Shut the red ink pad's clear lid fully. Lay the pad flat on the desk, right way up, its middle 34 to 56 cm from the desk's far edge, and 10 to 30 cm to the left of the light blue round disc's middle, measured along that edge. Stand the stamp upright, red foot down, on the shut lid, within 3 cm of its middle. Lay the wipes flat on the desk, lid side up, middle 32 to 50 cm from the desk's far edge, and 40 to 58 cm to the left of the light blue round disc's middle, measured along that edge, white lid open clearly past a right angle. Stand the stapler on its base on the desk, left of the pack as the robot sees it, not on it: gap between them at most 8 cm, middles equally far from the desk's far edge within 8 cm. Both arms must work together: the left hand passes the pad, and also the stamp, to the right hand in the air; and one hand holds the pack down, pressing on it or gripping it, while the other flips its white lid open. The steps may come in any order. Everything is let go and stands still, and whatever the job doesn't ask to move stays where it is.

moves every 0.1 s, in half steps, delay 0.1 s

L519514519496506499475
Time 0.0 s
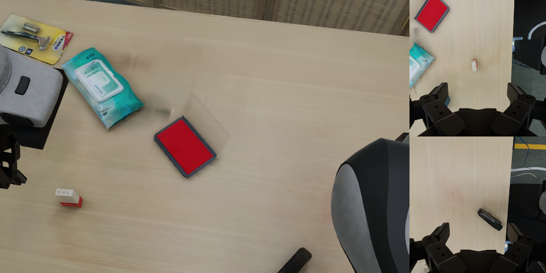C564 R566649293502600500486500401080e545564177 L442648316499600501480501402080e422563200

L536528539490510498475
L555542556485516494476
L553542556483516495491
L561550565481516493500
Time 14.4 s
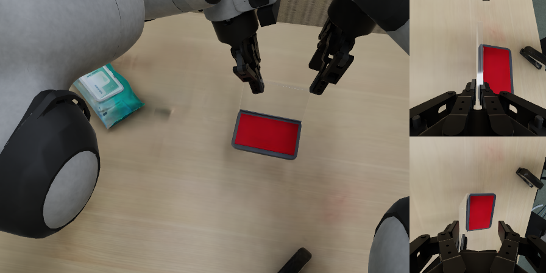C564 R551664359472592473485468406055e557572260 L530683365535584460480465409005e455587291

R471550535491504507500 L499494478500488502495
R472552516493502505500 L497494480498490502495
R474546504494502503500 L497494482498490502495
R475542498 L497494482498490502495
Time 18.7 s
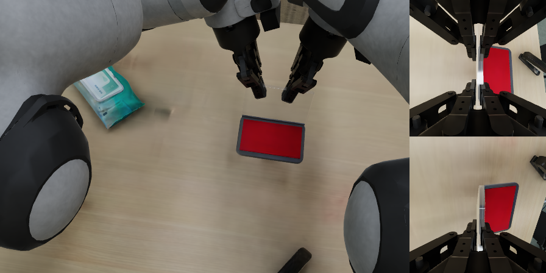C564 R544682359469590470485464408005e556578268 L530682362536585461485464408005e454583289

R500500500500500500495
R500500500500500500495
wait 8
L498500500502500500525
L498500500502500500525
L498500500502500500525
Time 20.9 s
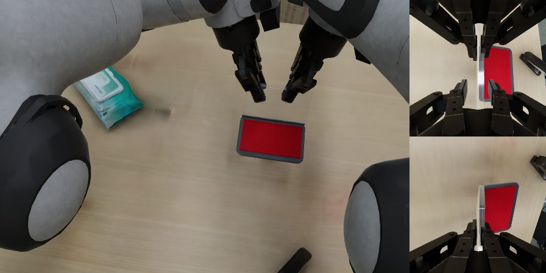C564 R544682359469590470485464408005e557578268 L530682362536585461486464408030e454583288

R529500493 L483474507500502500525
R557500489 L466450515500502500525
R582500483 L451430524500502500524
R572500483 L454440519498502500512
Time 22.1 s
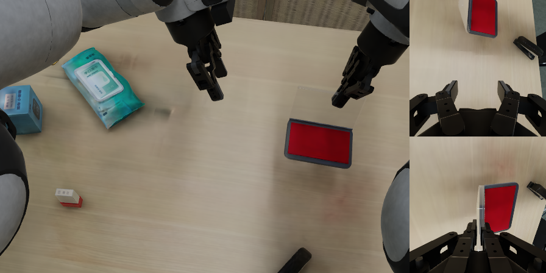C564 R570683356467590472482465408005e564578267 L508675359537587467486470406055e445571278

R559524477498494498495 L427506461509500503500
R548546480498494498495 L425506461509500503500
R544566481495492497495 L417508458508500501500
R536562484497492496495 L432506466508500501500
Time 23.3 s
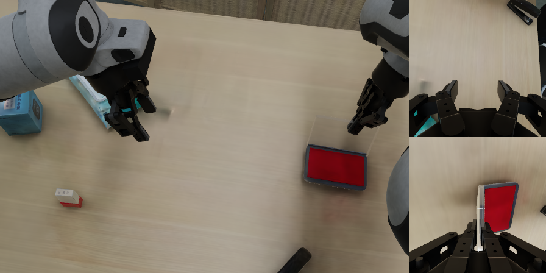C564 R580705353468590470482463409005e569587274 L475681343535591477489480403055e434560257

R503514491502494500495 L433502470508502501500
R503518491502494500495 L429502471510500500500
R503524491502494500495 L420504468510500500500
R502522490502494500495 L433502474508500501500
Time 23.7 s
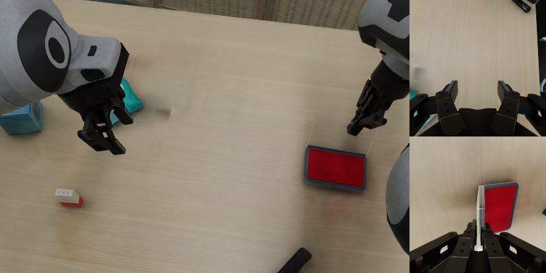C564 R580707353468590470483463409005e569588274 L465682338536592481489484402055e431558251

R502516490 L431502472508502501500
R501508492 L427502471510502502500
R501504492 L418504468510502502500
R501502492 L431500474509502503500
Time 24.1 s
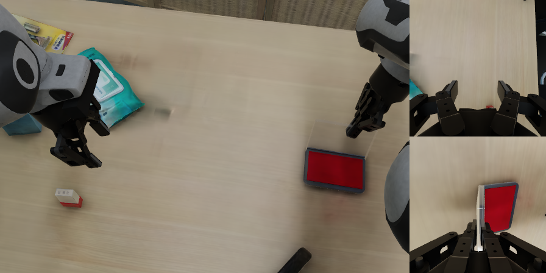C564 R581708353468590470483463408005e569588275 L455684332536592485490488401055e429557245

R501502492 L429500473509502503500
R501502492 L425500471509502505500
R501502492 L416502469511502504500
R503502491 L432500476509502503500
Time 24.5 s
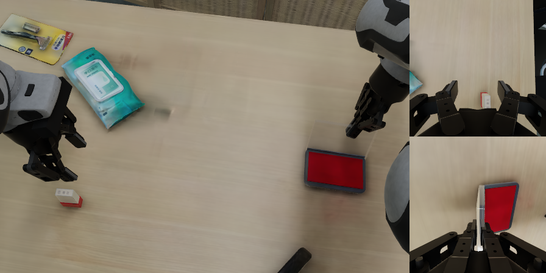C564 R580708353468590470485464408005e569588275 L444686327536593488490491401055e427556240

R503502493 L434510478509500503500
R503502493 L440518481509502503500
R503502493 L443524483509502505500
R503502493 L449522488509502503500
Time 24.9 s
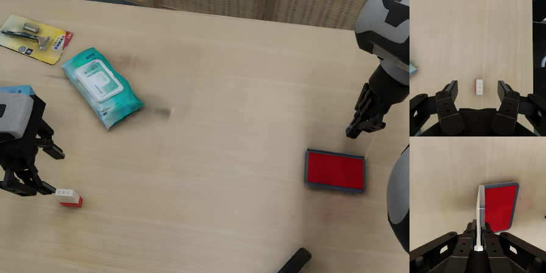C564 R580708353468590471485465408005e569588274 L435689323535593492491495401055e425556236

R501502496 L465522495507502503500
L478520503507502503500
L489518510
L494518513
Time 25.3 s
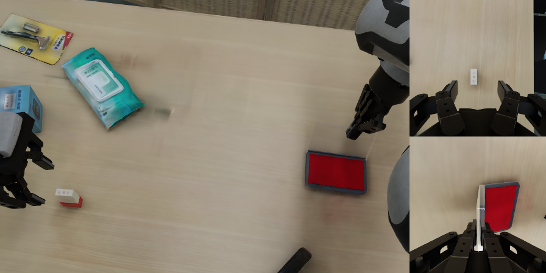C564 R581709352468590470485465408005e569587274 L431693320534594495490498400055e425556236

L496518515
L497520519
L499524520502498498500
L499526520
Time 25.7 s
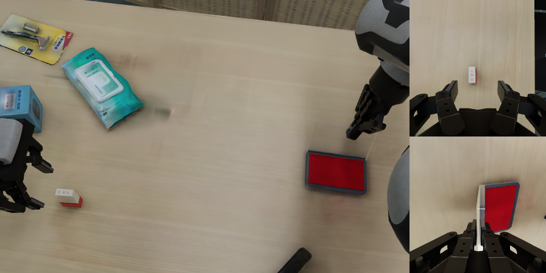C564 R581709352468590470485465408005e569587274 L431695320533594496490500400055e425556237

L499524520
L499518520
L501514522
L502510524
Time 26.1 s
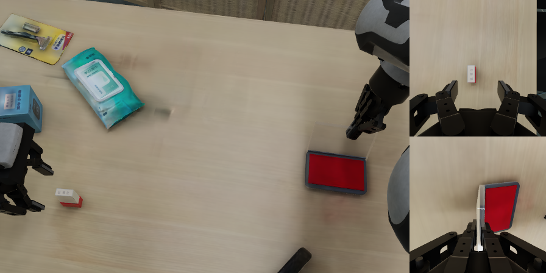C564 R581709352468590470485465408005e569587274 L430697319533594497491500400055e425556238

L502508524
L502508524
L501508522
L499506520
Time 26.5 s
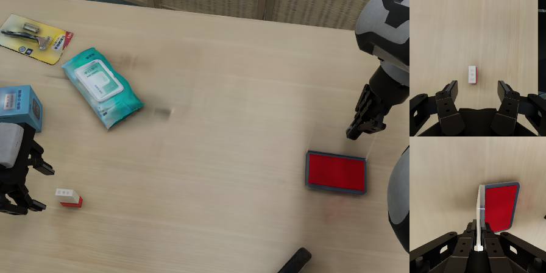C564 R581709352468590470485465408005e569587274 L431697320534594497491500400055e425556240

L499504516
L500500510
hold
L502496498
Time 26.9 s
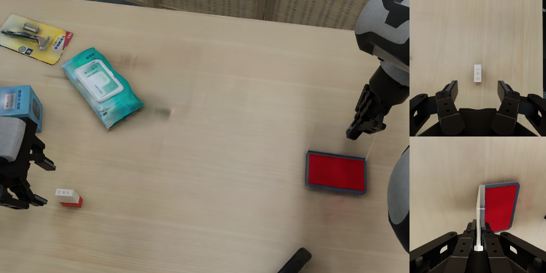C564 R581709352468590470485465408005e569587274 L430698323533594496491499400055e425556243

L501494496
L501494494
L501494494
L503494493
L503494493
L503494493
L503494493
L503494495
L501494496
L501496496
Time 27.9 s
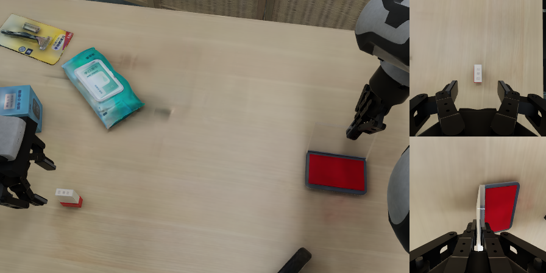C564 R581709352468590470485465408005e569587274 L431698323534594496491499400055e425556243

L499496496
L499498496
L499500496
hold
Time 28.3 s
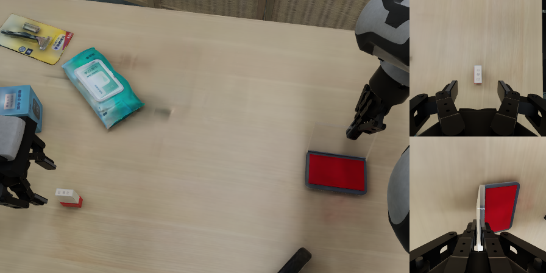C564 R581709352468590470485465408005e569587274 L431698322534594496490500400055e425556242

hold
hold
hold
hold
R500500500498500498540 L506524501
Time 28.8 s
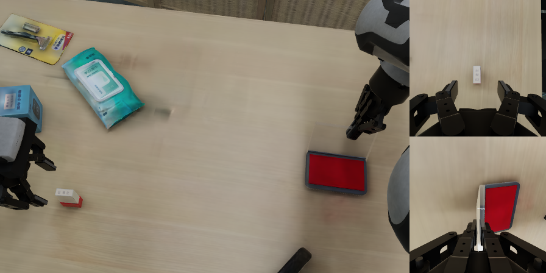C564 R581709352469590470485464408005e569587274 L431698322534594496491500400055e425556242

R500500500498500498540 L514548500
R502494502498500498540 L522572501
R503486508500502500535 L525592502
R498470486500502500524 L517580505499502506500
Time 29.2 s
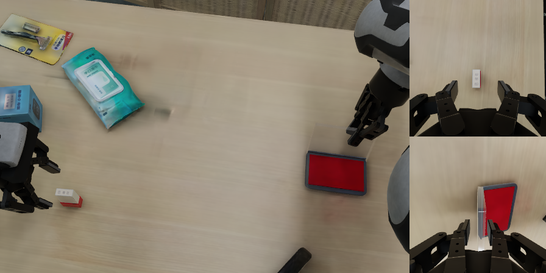C564 R581709351469590469485464408037e569587274 L434702321537593499492502400055e426557245

R490456461500502500513 L509562507497502509500
R487452453 L502542510497502507500
R485450446 L500524516
R485452444 L501518520
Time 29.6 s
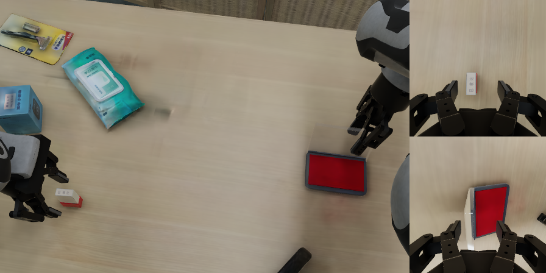C564 R580707345469589468485462409050e568584271 L435708319536593497492500400055e427558251

R487466441 L501516520
R486478439506500499500 L501518518
R488494439508500499500 L502518512
R488504439508498499500 L501514506
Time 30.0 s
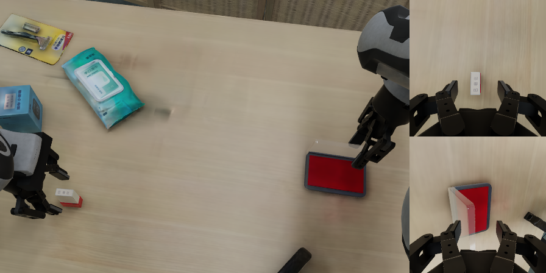C564 R578705336469589467484461409050e567578266 L435709322535594498491501400055e427558253

R489516445508498501500 L500508502
R491520453508498501500
R494512473508498501500 L500494500
R496512484508500501500 L500492500
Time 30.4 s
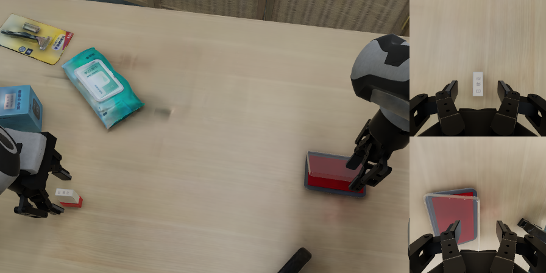C564 R577710327469589467484461409050e566575263 L435711322534594496491499400055e428559256

R497510496509500503500 L500492498
R498510500509500503500 L500492498
R499508504509500503500 L500492498
R499504508509500503500 L500492498
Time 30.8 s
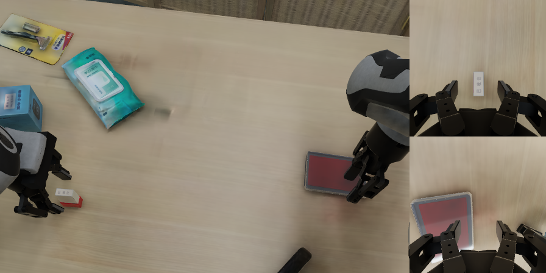C564 R577713324470589467485461409050e566575262 L435711322534594496491500400055e428559256

R498504512509500503500 L500492498
R498506514509500503500 L500492498
R499510516507500503500 L500494498
R499514516507502503500 L499496496
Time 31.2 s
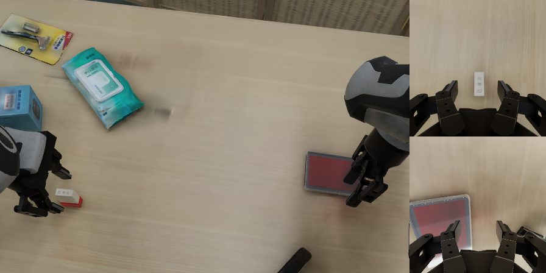C564 R576715323470590467485461409050e566575262 L435710323534594497491500400055e428559256

R499514518507502503500 L499498494
R499510520507502503500 L499500492
R499510520507502503500 L499500492
R499510520507502503500 L499500492
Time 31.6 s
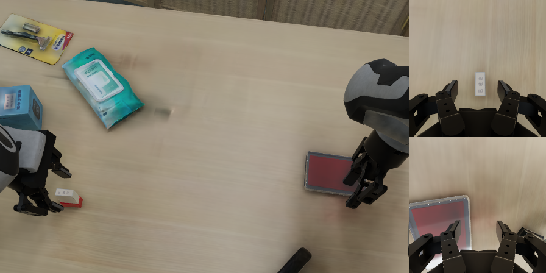C564 R576715322470590467485461409050e566575263 L435710322534594497491500400055e428559255

R499510520507502503500 L499500494
R499510520507502503500
R499510520507500505500
R497508519507500505500
